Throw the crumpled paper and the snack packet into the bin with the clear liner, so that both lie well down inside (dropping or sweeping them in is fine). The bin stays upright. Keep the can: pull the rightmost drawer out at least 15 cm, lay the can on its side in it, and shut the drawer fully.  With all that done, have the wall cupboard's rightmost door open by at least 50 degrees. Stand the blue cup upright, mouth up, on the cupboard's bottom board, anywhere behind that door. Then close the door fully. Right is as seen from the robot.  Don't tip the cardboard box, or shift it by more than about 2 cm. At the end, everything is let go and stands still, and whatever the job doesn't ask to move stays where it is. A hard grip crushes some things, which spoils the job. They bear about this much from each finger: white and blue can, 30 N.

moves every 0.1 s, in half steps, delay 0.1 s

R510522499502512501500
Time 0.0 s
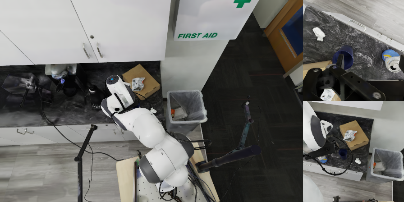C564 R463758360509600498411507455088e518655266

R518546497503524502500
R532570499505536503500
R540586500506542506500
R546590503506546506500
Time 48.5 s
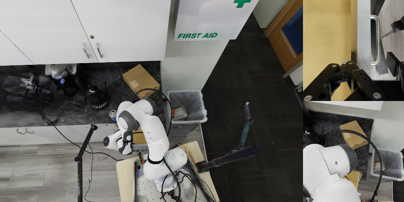C564 R466857310546589504503503400053e487694326

R502496504
hold
hold
hold
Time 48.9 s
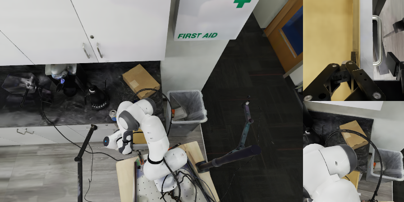C564 R465857311546589505503504400053e487694326

R502500497
hold
hold
hold
hold
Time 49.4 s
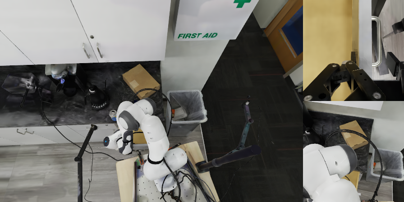C564 R466856311546589505504504400053e487693325

hold
R497478512
R495454526
R486416536501502510536
R479382541499504516536
R473374554499506531533
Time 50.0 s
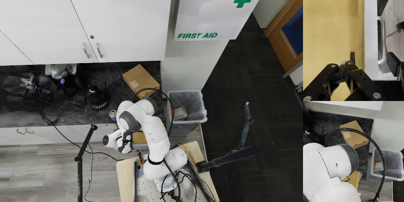C564 R463850315543590506502506400064e491687322

R471378564501506543524
R472388573501506550516
R475394572501508553507
R473404568501508550500
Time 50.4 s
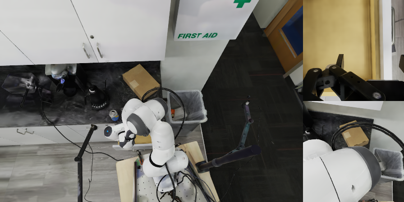C564 R457834326522597506496507400088e503673313

R471412564502508549500
R467420562503506547500
R464424563505506548500
R464428567505506548500
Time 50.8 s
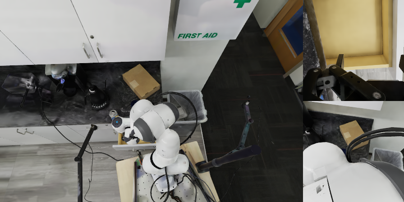C564 R453822336498600507489507401088e512665304

R463430569505506551500
R462432573505506551500
R462436578507508552500
R457438582506508554500
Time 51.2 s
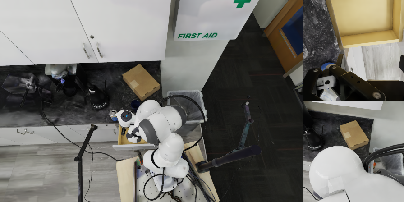C564 R449812345476596511484507402088e519664303

R450440582504508557500
R446446580503508559500
R446450577502506556500
R448456574501504550500
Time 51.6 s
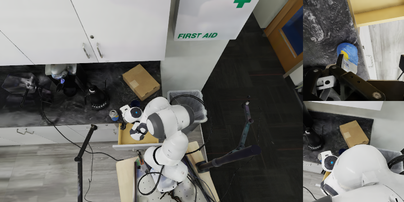C564 R445806354456588515477505403088e528666307

R455466559502502537500
R460466555503502533500
R465468551504502531500
R469468552506502528500
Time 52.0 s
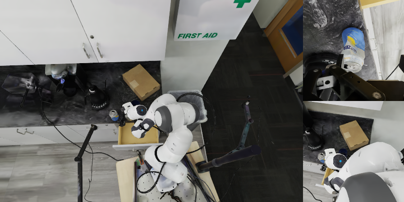C564 R441803359444582516474501403088e535671314

R475470550505502525500
R480474549506500523500
R483476549506500523500
R485476550506502523500
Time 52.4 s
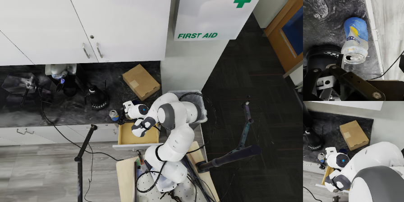C564 R438801362439577517474500404088e538675317

R486476548505502522500
R489480543505502518500
R491484540506500513500
R492484535507500512500
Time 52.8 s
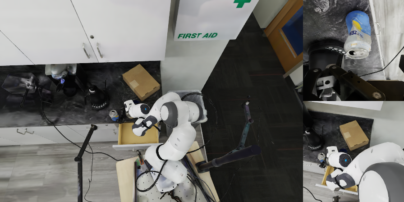C564 R437800364435574517473498404088e541677320

R494484532508500510500
R496486533506500509500
R497486531506500509500
R499490528505500508500
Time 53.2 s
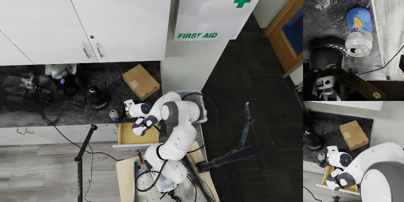C564 R437798365434573518473499404088e542678321

R500494519503500507500
R499498509
hold
hold
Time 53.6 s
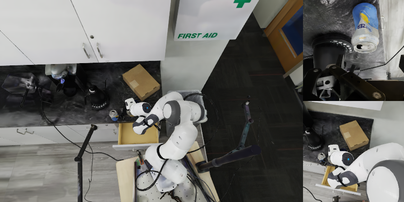C564 R437798368431570519473499404088e545680322

hold
hold
hold
R486514503
R472530506
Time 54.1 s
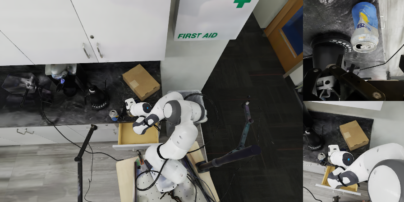C564 R436798368431570519473499404088e543682324

R455548511
R444556514
R451546514
R455542514
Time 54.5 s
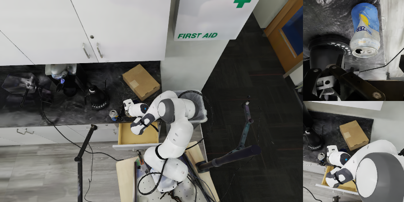C564 R430804368431570518474500403088e537684327

R463540517
R470540517
R471538515
R474534512
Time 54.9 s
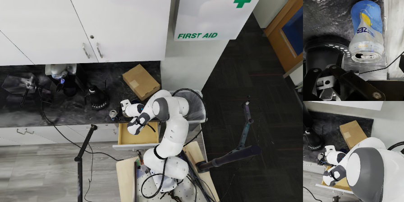C564 R426808370431570518474500403088e531687331

R477530509
R481524507
R484522506
R484522506
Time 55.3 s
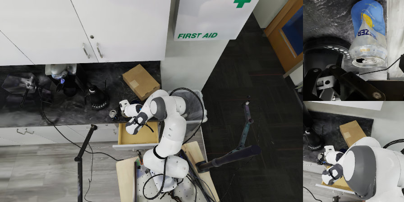C564 R424811371431570518474500403088e528690333

R484522506
R484522506
R486520503
R491516503
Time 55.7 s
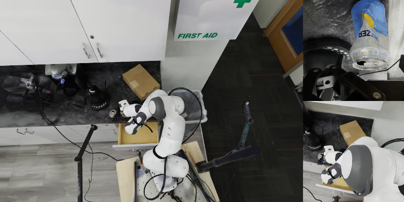C564 R422812371431570518474500403088e527691334

R493514503e496508507
R496512502
R496510500499504497477
R492506497498502499477
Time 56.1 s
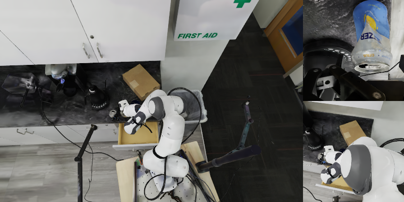C564 R422814372432570519473501404086e526692335

R492504495498502499480e499504502
R494502494498500499489
R499502494
R504502493
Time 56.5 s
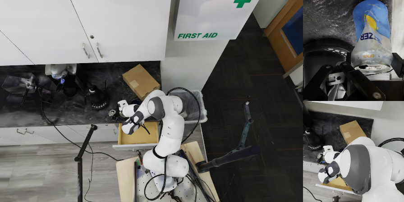C564 R420814372432570520473500404066e525692335

R508502495
R509502497
R508502498
R506502499
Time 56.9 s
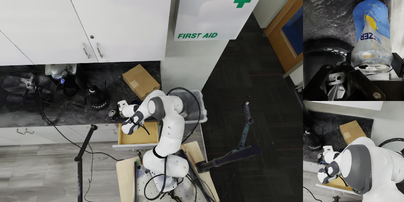C564 R421814372432570519473500404066e526693335

hold
hold
hold
hold
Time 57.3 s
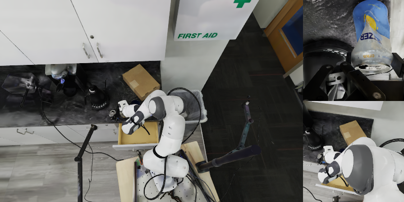C564 R421814372432571519473500404066e527692335

hold
R499484497
R499466497
R499444490
R500426486
R506438487
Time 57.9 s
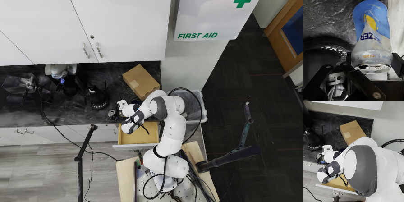C564 R420808370431570518475499403066e528690333

R508456491
R510474495
R507484500
R506486502
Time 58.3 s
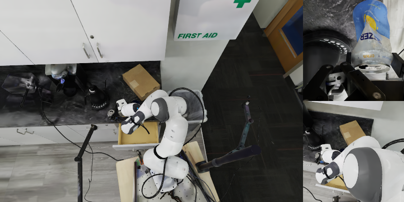C564 R420806369432571518475500403066e529686331

R505486503
R502486504
R501488503
R500492500
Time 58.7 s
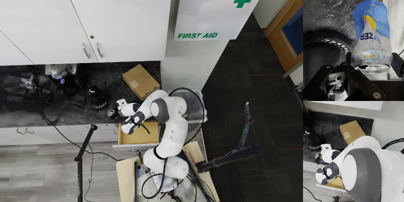C564 R421804370432571519473500404066e529685330

R498496499
hold
hold
R496500500
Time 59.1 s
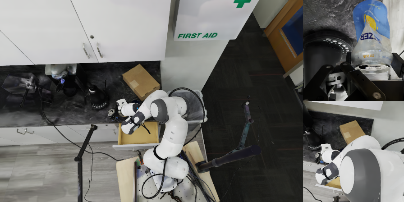C564 R421804369433571519473500404066e528684329

R496500500
R496500500
R496500500
R496500500
R496500500
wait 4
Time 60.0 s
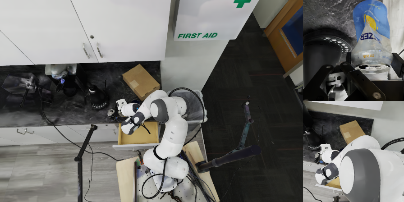C564 R421804369432571519473500404066e528684329

R501504503
R501504503
R501502503
R501502503
R500500504
R500500504
R500500504
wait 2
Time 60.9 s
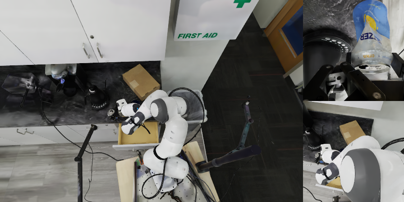C564 R421804369432571519473500404066e528684329

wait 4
R518506490499498487500
R538512482497496472500
R561516472495494456500
R577514469497492446500
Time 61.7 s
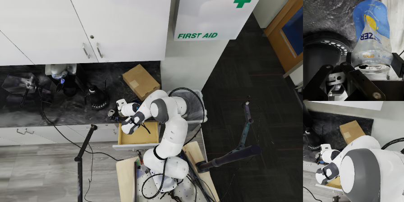C564 R423807368436575516475500403066e527682327

R589508465498494440500
R593506460498494437500
R597508456498496437500
R597512456498496437500
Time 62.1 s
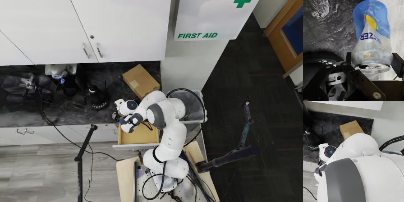C564 R432810364457590511482503402066e522673318

R600518455498496437500
R599522457498496437500
R598524458498496440500
R595528459498494440500
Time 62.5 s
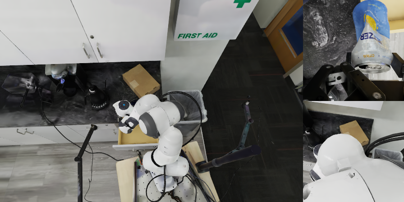C564 R445815358485599507488506401066e515667309

R593534462497494441500
R589540465497494441500
R585546467498494444500
R578552467496494447500
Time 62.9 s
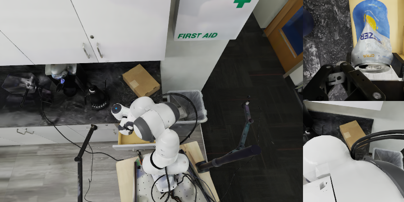C564 R458820353514599507494508400066e509667307

R572562465495494449500
R569568466494496451500
R566574464493496452500
R565576466493496452500
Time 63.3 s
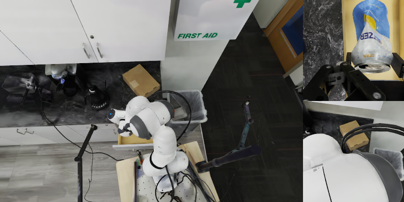C564 R469828349537592507500507400066e504672312

R563576465493494452500
R563576465494494453500
R558580466495494456500
R555582466494496458500
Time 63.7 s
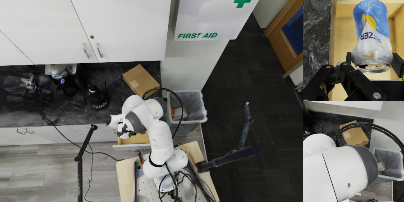C564 R478839344557582507505505400066e496682320

R546588473494496465500
R537592476495498471500
R525598483497500479500
R517596485497500486500
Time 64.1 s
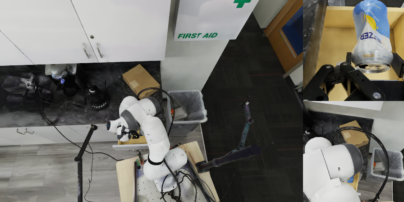C564 R484853342568573507508502400066e488695327

R510572488497500491500
R505562489497502493500
R502554489499502494500
R501548491
